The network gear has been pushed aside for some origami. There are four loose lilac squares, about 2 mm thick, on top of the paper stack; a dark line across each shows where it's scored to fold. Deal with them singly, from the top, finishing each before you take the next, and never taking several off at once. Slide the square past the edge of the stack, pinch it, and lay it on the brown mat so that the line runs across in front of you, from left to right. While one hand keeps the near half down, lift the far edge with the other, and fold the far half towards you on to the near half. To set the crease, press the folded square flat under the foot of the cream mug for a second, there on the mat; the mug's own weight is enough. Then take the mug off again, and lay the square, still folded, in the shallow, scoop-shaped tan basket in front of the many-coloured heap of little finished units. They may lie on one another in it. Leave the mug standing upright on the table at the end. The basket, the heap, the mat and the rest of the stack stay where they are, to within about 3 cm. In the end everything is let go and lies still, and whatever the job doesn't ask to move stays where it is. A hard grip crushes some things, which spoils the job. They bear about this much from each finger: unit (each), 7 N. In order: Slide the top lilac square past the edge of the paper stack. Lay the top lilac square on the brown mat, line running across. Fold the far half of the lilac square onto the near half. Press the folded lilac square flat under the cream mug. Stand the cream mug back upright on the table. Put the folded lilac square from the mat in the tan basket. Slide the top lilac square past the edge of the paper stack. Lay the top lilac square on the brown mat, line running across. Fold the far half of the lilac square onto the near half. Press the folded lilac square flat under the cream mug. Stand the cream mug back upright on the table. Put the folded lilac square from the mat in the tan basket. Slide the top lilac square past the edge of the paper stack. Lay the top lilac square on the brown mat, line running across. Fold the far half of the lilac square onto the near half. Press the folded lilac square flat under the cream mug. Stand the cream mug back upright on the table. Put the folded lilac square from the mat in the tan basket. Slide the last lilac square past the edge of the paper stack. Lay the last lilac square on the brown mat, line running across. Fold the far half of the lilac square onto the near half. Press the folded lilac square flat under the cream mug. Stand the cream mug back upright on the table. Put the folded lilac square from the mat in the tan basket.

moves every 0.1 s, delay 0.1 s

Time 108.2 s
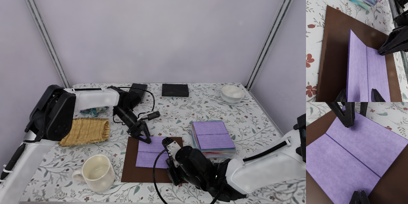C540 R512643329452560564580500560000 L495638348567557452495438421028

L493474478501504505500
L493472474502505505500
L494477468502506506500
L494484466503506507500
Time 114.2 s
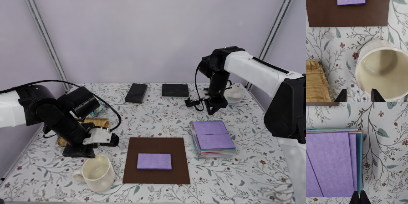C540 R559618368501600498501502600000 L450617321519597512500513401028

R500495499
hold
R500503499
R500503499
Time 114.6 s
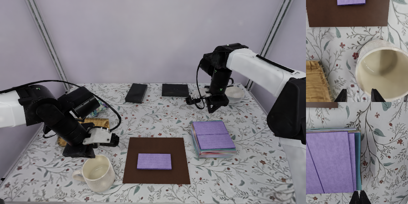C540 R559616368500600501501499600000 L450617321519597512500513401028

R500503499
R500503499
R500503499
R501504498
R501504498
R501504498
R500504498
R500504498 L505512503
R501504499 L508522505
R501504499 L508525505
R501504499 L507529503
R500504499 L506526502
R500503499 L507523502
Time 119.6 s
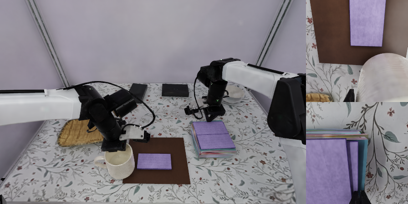C540 R560629368501600498499502600000 L474624331518598513499513401011

R499498504502498502500 L541483513503499495490
R499498503 L548482516503499494490
R500498502 L540483513503499494490
R500498502 L537484511502499495490
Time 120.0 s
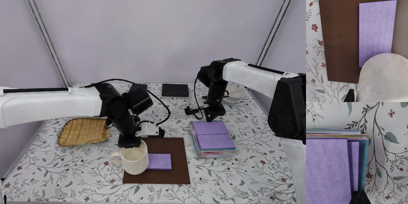C540 R560629368500600498497502600000 L486624335520597514499515401011

R500498502 L537483511502499496490
R500498502 L538481512502499495490
R500498502 L539482511503499494490
R500498502 L532483508502499496490
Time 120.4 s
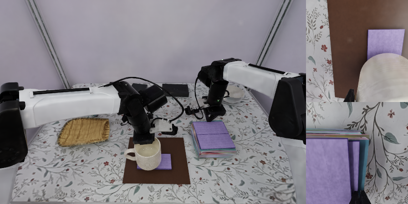C540 R560629368499600498496502600000 L497625339522596515500516401011

R500498502 L523482507502499496490
R500498501 L515486505501499497490
R500498498 L505491502500499499490
R500498496 L502494501500499500490
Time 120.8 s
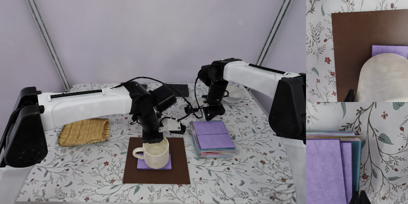C540 R559629370498600501497499600000 L503626340522596515500516401011

R501498496 L503497501500499499490
R501498496 L503493501
R501498496 L502492500500500498490
R500498497 L501494500
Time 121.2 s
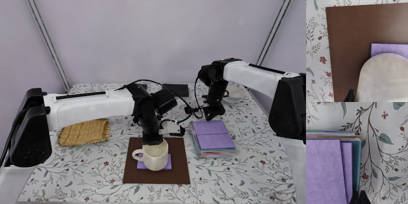C540 R559629369498600501497499600000 L502629340519597514500514401011

R500498498 L500497499500500499490
L499498499
L501497500500500499490
L503498501
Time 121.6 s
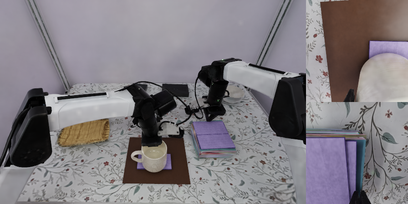C540 R560629368499600499497501600000 L501631339517598513500513401011

R499498501 L504497501
R499498501 L504496501
R499498501 L504496501
R500498501 L504497501
R500498501 L503496501
R500498501 L503496501
L503497501
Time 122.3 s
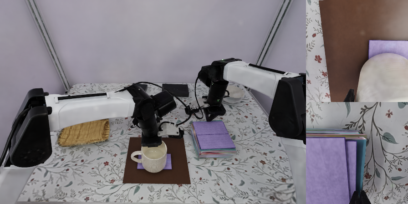C540 R560629368499600499497501600000 L501631339517598513500513401011

R500499501 L503496501
R500499501 L502496500
L501497500
L501497500
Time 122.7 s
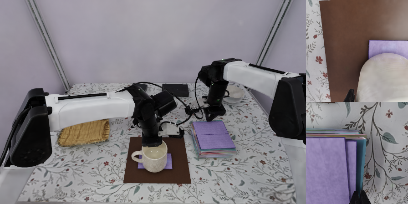C540 R560629368499600499497501600000 L502631339518597513500514401011

L501497500
L501497500
L501497500
L501497500
L501497500
L501497500
L501497500
L501497500500500500514
L501497500500500500511
L501497500500500500510
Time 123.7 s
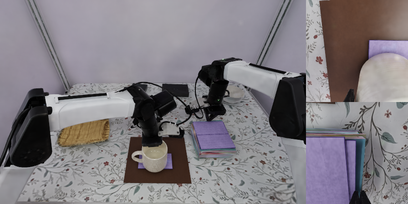C540 R560628368499600500497500600000 L502631339518597513500514401016

L501497500
L500498500
hold
L498501498
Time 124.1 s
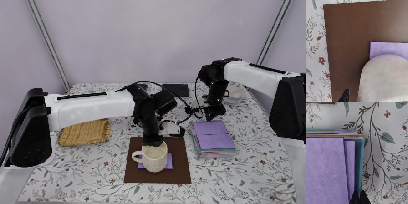C540 R560628369499600500497500600000 L502630340519597514500514401021

L498501498
L498502498
L498502499
L498502499
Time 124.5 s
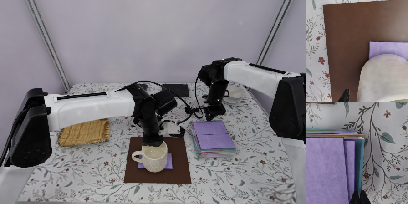C540 R560628369499600500497500600000 L502630340519597514500514401021

L498502500
L499502500
hold
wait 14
L499501500500500500478
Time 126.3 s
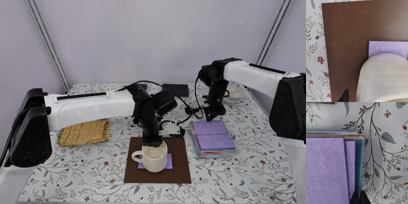C540 R560628369499600500497500600000 L502630339519597514500514401021

L499501500500500500478
L500501500500500500489
L500501501500499500490
L500501502500499500490
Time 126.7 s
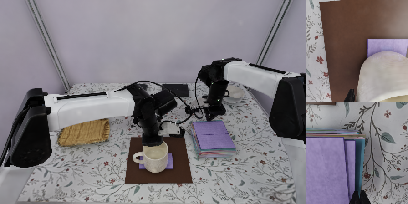C540 R560628369499600500497500600000 L502630339519597513500513401010

L500502501500500500490
L501495502501500499490
L502488503502500497490
L503478504503500495490
L503469504504500493490
L504462503505500492490
L504456502505500491490
L494457499505500491490
L484459497505500492490
L471463493504500493490
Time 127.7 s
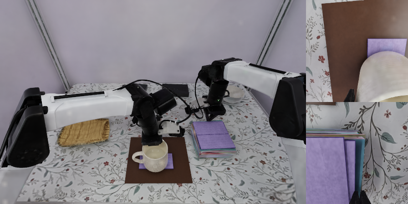C540 R560628369499600500497500600000 L501628338519597513500514401010

L466467493504500494490
L475469499504500493490
L474472501504500493490
L473474500504501492490
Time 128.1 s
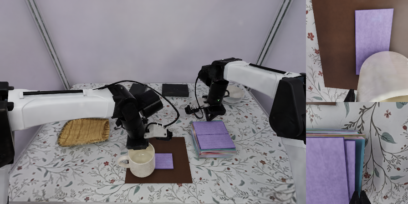C540 R560628369499600500497500600000 L489626333517598512500513401010

L467477496503501493490
L463476494503501494490
L466475494503502493490
L468478494503502493490
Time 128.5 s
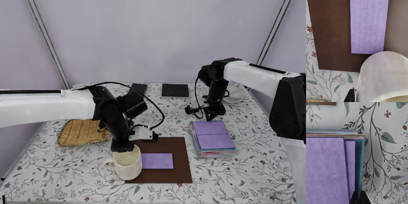C540 R560628369499600500497500600000 L476625330515598512501512401010

L466481492502502494490
L465484492501502495490
L465485491501502495490
L467494492501503495490
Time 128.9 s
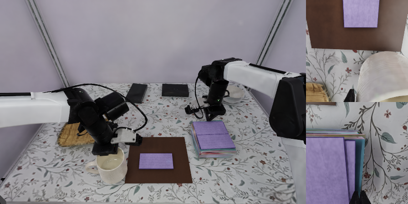C540 R560628369499600500497500600000 L463624327514598512502512401010

L469504491501503495490
L481504494501503495490
L494509499501503494490
L507511504503503493490
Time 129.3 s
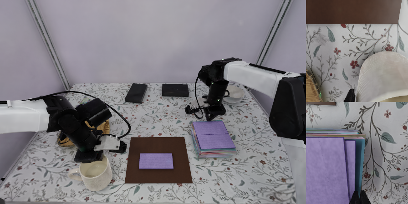C540 R560628369499600500497500600000 L452628322512599510501510401010

L510511505503502492490
L509510505502501493490
L509504505502501494490
L507503503501501496490
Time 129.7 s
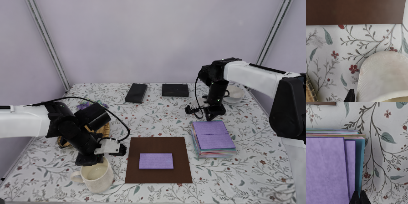C540 R560628369499600500497500600000 L452631323516598512500512401010

L505503502501501497518
L505503502501501497519
L505503502500501497517
L504501501
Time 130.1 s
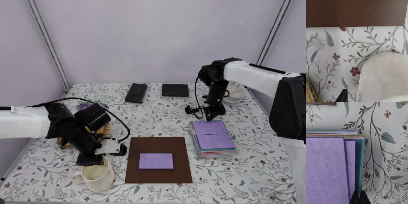C540 R560628369499600500497500600000 L453632323517598513501513401027

L502501500
hold
L499502499
L495487498
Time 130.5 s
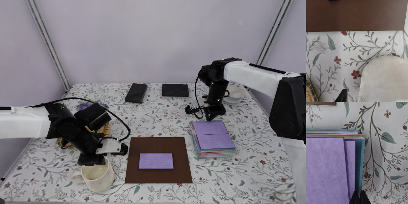C540 R560628369499600500497500600000 L454632324519597513500514401027

L492472496
L502461496499500502540
L517451499499500501540
L532460501499500502540
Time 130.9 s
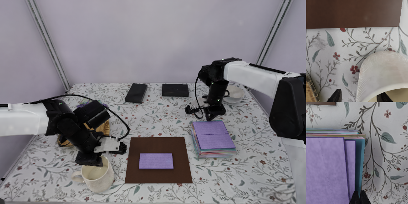C540 R560628369499600500497500600000 L454627324518598512500512401054

L537479499496499505518
L536498496494498509512
L535505497494497510500
L537502500496497508500
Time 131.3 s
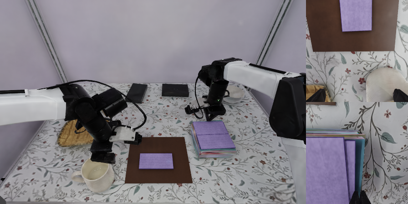C540 R560628369499600500497500600000 L468622326517598509497509400084

L537501501497497507500
L537504501497496507500
L535507500497496508500
L533507499497497508500
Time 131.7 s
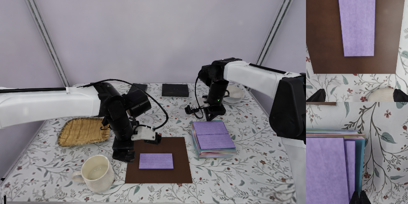C540 R560628369499600500497500600000 L482625328513599505497505400084

L521504497498497507500
L515501496499497506500
L511499496499497506500
L514498497500498505500
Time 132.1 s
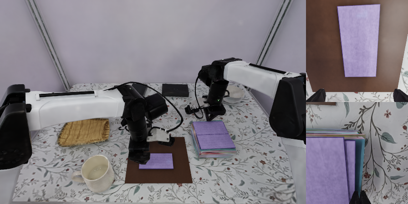C540 R560628369499600500497500600000 L491629329510600502498502400084

L513500497500498505500
L508500495499498506500
L505498496500498505500
L504496497500498505500
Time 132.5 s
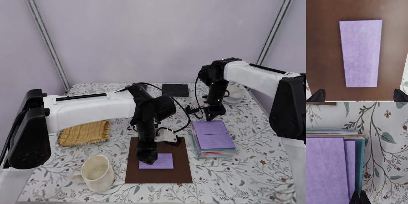C540 R560628369499600500497500600000 L497630330508600500498500400084

L503497496500499504500
L505497496500499504500
L504498495500499504500
L502496494500499504500
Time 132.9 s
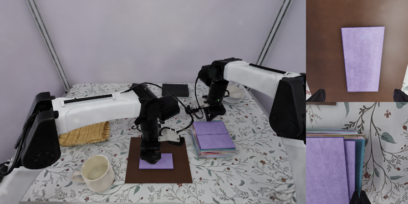C540 R560628369499600500497500600000 L499631331507600500498500400084

L499495494501499504500
L497493494501499503500
L497493495501499503500
L498493496501499503500
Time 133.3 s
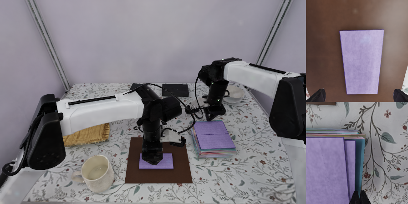C540 R560628369499600500497500600000 L500632330506600499498499400084

L498493496501499503500
L498494497
L497498497
L496500499
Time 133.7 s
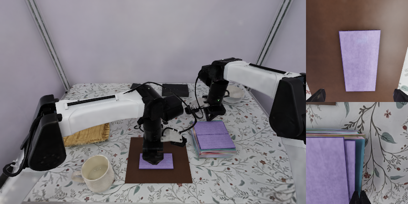C540 R560628369499600500497500600000 L500630329505600499499499400084

L498501501
hold
hold
hold
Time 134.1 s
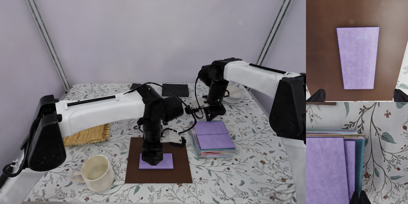C540 R560628369499600500497500600000 L499630329503600499499499400084

L503511501500499501500
L504520501500499502500
L505524501500498503500
L506523501
L507518500
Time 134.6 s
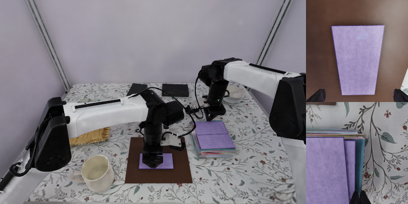C540 R560628369499600500497500600000 L498636329498600497501497400084

L508513501502499499500
L507511501
L505514500
L504512500
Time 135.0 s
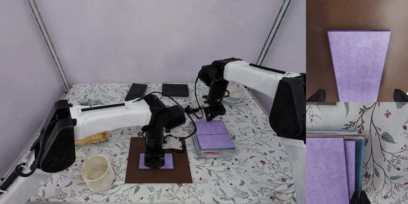C540 R560628369499600500497500600000 L499639329498600498502498400084

L503511500
L502512500
L501514499
L501512499
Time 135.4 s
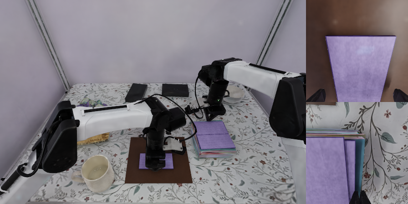C540 R560628369499600500497500600000 L500642329498600499502499400084

L501509499501501500495
L501508499500501500495
L501507499500500500495
L501507499500500500495
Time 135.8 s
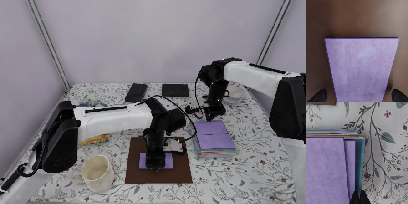C540 R560628369499600500497500600000 L500643329498600499502499400080

L501506499500500500495
L500505499500501500495
L500504498500501500495
L499502499500500500495
